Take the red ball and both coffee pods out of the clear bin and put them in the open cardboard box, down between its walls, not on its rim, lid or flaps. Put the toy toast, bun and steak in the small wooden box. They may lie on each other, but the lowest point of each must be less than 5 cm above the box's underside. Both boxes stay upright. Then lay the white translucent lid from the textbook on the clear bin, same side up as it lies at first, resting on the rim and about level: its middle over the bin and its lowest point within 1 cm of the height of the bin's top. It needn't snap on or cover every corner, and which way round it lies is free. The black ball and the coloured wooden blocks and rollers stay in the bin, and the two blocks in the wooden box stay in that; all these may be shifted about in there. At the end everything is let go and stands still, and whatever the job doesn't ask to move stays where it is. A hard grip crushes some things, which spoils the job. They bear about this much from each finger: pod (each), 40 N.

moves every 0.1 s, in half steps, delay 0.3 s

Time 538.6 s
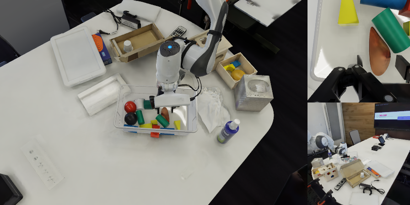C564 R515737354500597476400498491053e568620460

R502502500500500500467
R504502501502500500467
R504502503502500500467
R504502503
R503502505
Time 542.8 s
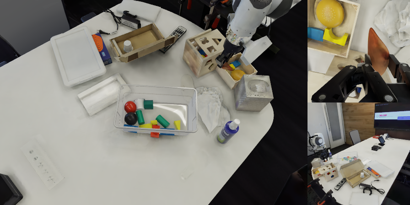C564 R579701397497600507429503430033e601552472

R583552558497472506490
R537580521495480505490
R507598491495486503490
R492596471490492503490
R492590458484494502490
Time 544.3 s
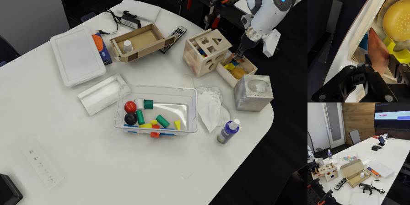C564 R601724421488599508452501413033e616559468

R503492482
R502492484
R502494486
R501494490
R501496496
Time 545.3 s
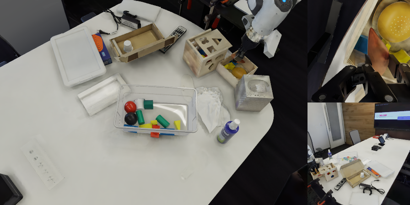C564 R601723420488599508452501412033e616559468

R509508477488480500510
R509518479486480500505
R503528490488484500500
R496538497488488500500
R495534503492490501500
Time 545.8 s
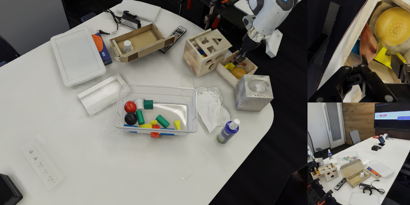C564 R603722417488599504455498411043e617560468

R497528504494492501500
R500520502496492501500
R500514498496492499500
R500512498496494499500
R500512498496494499500
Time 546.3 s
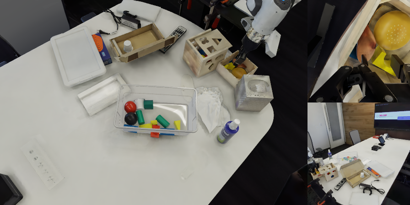C564 R603726417488599500458494410043e618562467

R498512500498494500500
R498510502
R498506502
hold
hold
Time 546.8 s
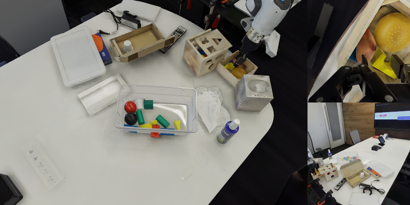C564 R603727416488599498460493409043e618563466

hold
hold
R504498499
R504498499
R504498499
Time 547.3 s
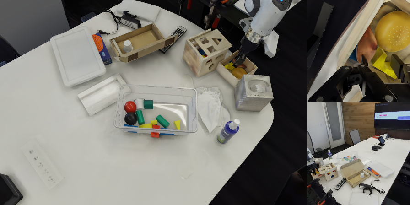C564 R602727417487599498461493408043e618564466

R504498499
R502496498
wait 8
R499500504
R499494492501514496500
R499490478501526492500
R499488464499536490500
R499488451500542488500
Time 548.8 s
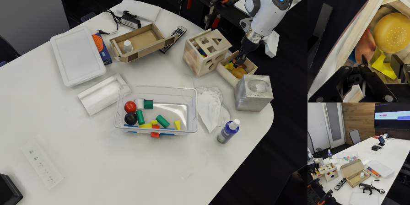C564 R603727416488599497461493408043e617564466

R501494450500544488500
R505500450500546488500
R507504450500546488500
R507508450500548488500
R507512465501536490500
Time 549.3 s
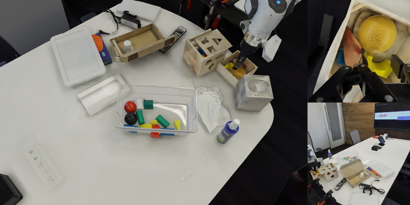C564 R601724410494600499445496417043e611562465

R507516479501524494500
R507520491501516496500
R508524497502512498500
R510524497502512500500
R508524497502510500500
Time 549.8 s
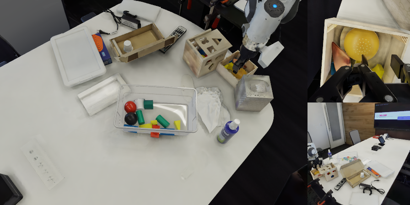C564 R601722403500600499431499428043e606563465

R506520497500508500500
R505514497
R503510496498502502511
R499508494496500501511
R497506494496500501520
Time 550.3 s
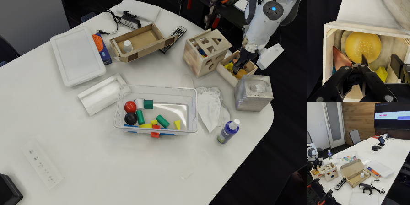C564 R602725403501600500427501431043e606564464

R493506493494500501511
R493506493492500501522
R493508493492500501514
R493504495494498501511
R495502495494498501505
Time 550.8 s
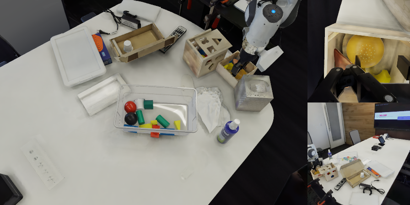C564 R602727403501600500427500432063e606566463

R495498495
R495496495
R500484502500498500500
R507474509504498501500
R505452509510498501500
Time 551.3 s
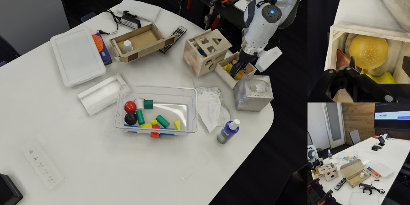C564 R602728402500600498427499432076e607567462

R503432510516498500500
R499434508512500502500
R493446507508500501500
R490464511
R490480517
R490486517
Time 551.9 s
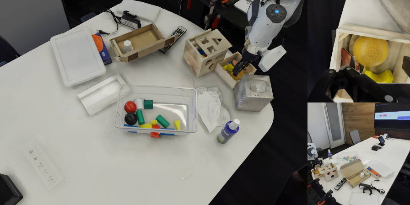C564 R604723402501600503427503432076e607564464

R490486517
R492486515
R494486511
R497488508
R499492504
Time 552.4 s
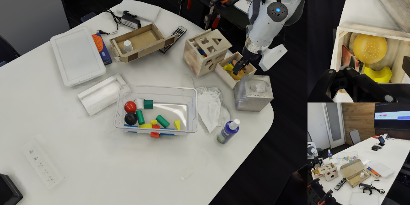C564 R603721402501600504426504433076e607562465

hold
hold
hold
R498504498
R498504498
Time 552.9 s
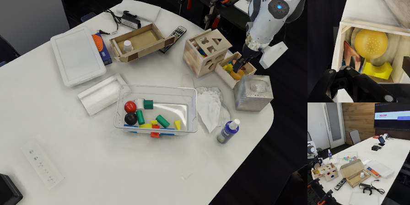C564 R603719404501600505427504432076e607560466

R498504498
R500504498
R500504498
R500504498
R500504498
R500504498
R500504498
R500504498
R501504496
R501504496
R501502496
R501502496
R501502494
R501500496
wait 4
R506462503
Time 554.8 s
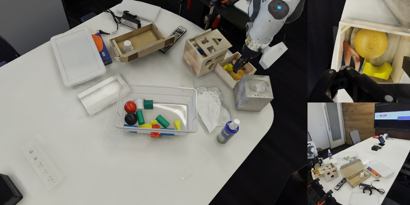C564 R603719403500600505427504432076e607560467

R513422506
R494366499498506502500
R472320498497510504500
R415346486495518505500
R366392475495522503500
R339452469493528505500
R330498462493528505500
R335514451493530505500
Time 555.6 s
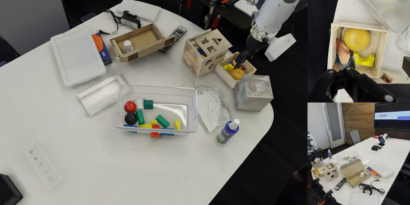C564 R597699397498600501423499436076e606551474

R343520436491530505500
R347518426489532507500
R349516422487534504500
R350516420487536504500
R348516420487538504500
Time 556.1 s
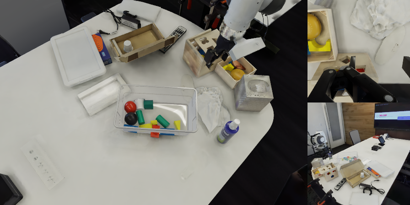C564 R564696389493600497412492453076e597552472

R348514420487538504500
R350514420487536504500
R358514421490532503500
R365514425490530501500
R379524428490526501500
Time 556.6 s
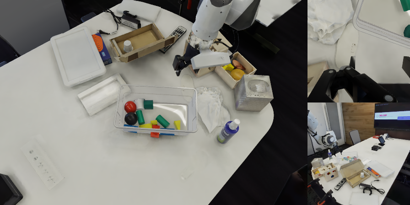C564 R533696377485598491405483475076e588563465

R390536432492522501500
R410556439492518499500
R421572442492514499500
R439588449494512499500
R450596455494512497500
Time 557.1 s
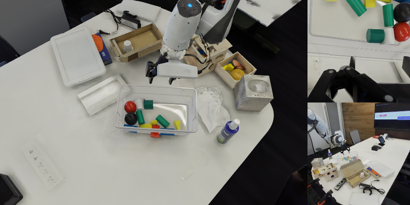C564 R507698367479597488403478493076e578579460

R467598459494508497500
R477594464494504497500
R490566470495502495500
R499538476497500495500
R505514478497500494500
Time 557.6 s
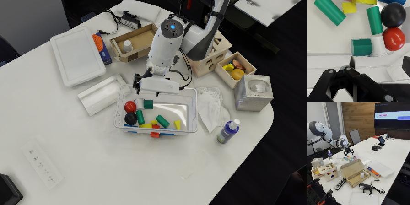C564 R495713362477597488403477501076e570599458

R509502481497500494500
R510498487497500494500
R509500491497500494500
R508504497
R506504501
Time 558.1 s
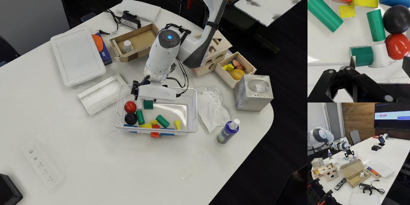C564 R493719360476596487403476501076e567610459

R502504502
hold
hold
hold
hold
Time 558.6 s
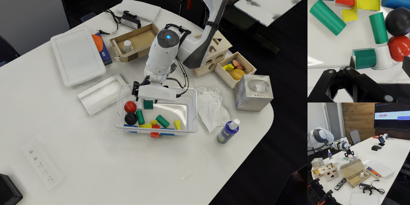C564 R494720359478597486402479503076e567611459

hold
hold
R499518496496502501500
R495538493489502505500
R495550493487502506500
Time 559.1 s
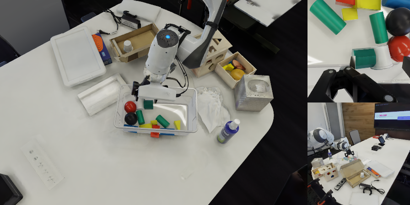C564 R494720359479597486402479501076e567611459

R495556493485500508500
R497550494487500506500
R499540494487502506500
R499528490487502504500
R502522488487502504500
R501514490490502503500
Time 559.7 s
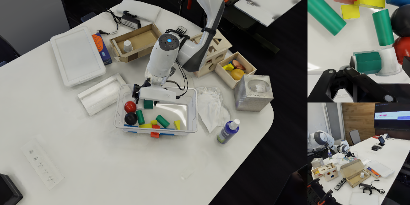C564 R493728359476595482403476502076e567616460

R503508490492502501500
R511502495498502498500
R520500501503502494500
R528500500505502493500
R534502501507502491500
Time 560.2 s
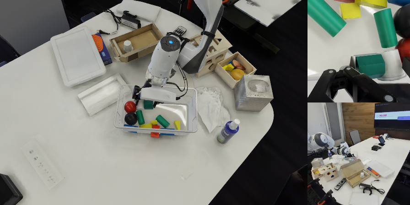C564 R493731359474594478404474503076e567619460

R540504502509502491500
R544508502509502493500
R544510502507502493500
R546514504509504493500
R545516508509504493500
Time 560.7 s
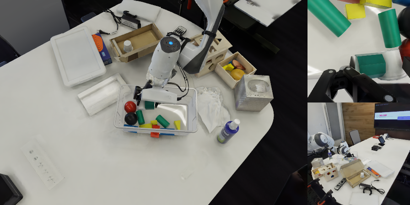C564 R495731359476595481403476502076e568619460

R547516511509506493500
R549518511509506495500
R549520513509506495500
R546522515509506495500
R544524518511508495500
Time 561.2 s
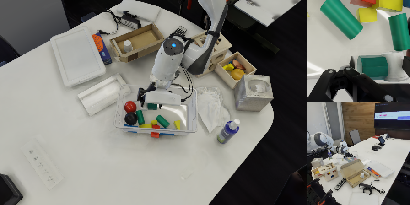C564 R499731357478596483402478500076e569618459

R546522521511508495492e528496490
R550520519513508496492
R556520520515508496482
R560520521515506496488
R558514518514506498477
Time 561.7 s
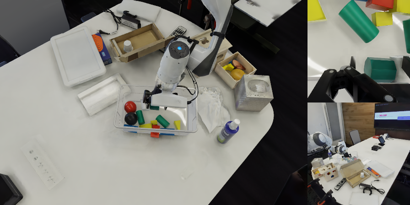C564 R506731356480597485402480499071e572618458

R558512520515508496487
R544486520516508498489
R526458520518508499500
R496426518520504505507
R473402518519502511506
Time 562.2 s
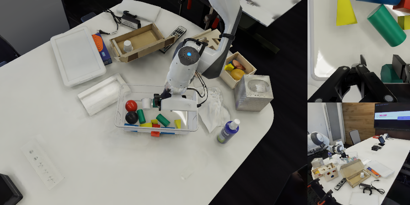C564 R517733356484598491401484497046e576618457

R437412519518498519511
R414432522515494524507
R406458523510492528510e494500501
R404476521508490527505
R417496517503492523505
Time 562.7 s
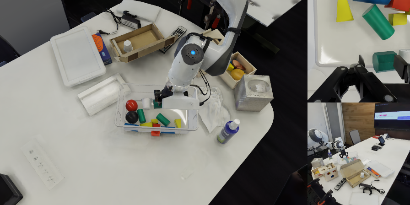C564 R514722357481598500402481494055e577613456

R432512509499494520500
R454514500498494516500
R470512496496496512500
R483504492497496510500
R487498490497496508500
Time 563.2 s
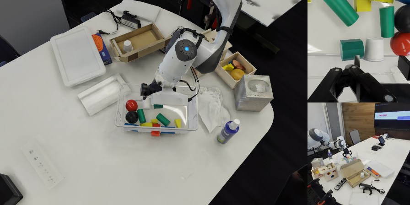C564 R499718362470595503405471490064e575613457

R489496490499496506500
R489496492499498506500
R488498496499498506500
R490502499
R494502501
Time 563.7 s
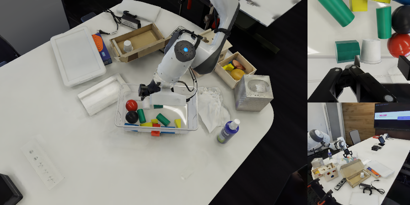C564 R498719361468595501406469489064e574615457

hold
hold
hold
hold
R526510502499506490500
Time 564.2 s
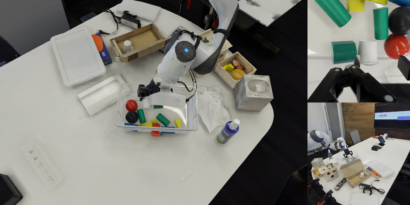C564 R496719361466594501407467488064e574616457

R550524501499508480500
R574534502498510471500
R590540505499512464500
R572528504498510469500
R548514503499506478500
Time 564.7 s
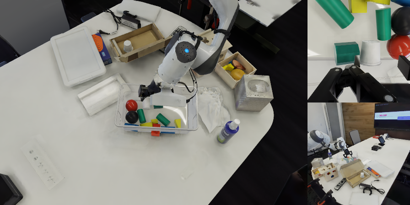C564 R497720361467594501406467489064e574616457

R528514502498504486500
R522524503498504488500
R520530503495504489500
R520534501493502491500
R517534496493502493500
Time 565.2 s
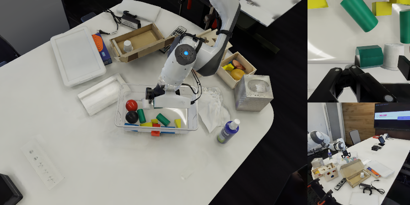C564 R506726361477597501403477493064e574617457

R517532496493502493500
R515522496493502493500
R515514494495502493500
R529512498499504490500
R540510500502504488500
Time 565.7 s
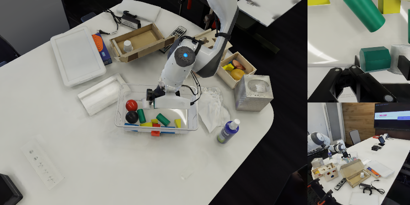C564 R507730362477597500403477494064e574619458

R553506497504502488500
R561502500506502487500
R567500499508502487500
R571498500510504487500
R550470501508504487500
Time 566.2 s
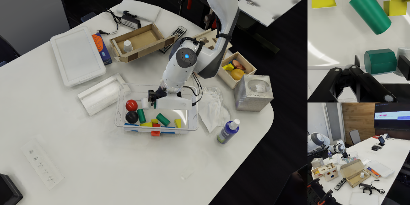C564 R509732361478598500403478494064e575620458

R530442502508504487500
R483432508502506486500
R446428511496508483500
R425432516492508485500
R421440517488504482500
